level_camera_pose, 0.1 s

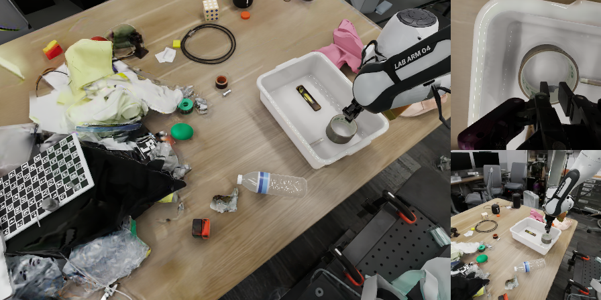R 375 721 473, 1 100 0, -78 1 -62, 13. Camera 826, 0 89 45, 100 0 0
R594680368501600500422501438013

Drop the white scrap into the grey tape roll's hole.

R592689372500600500423500437000
